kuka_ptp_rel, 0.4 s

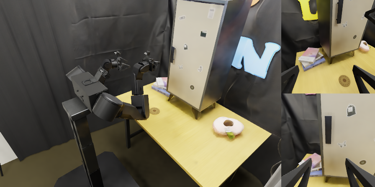R joints -49 -13 34 -102 17 -28 68, 646 23 504, 100 8 -1, 8 -100 -1, 63. L joints 24 -26 12 126 49 -5 -69, 548 252 430, 91 -40 -14, -40 -92 0, 99. Torso joints 60. Base. Camera -180 -846 1035, 51 65 -56, 79 -62 0

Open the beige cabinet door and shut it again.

R: GRIP(62.7)
SET_base({forward 20.4, left 0.1, turn_left 0.06})
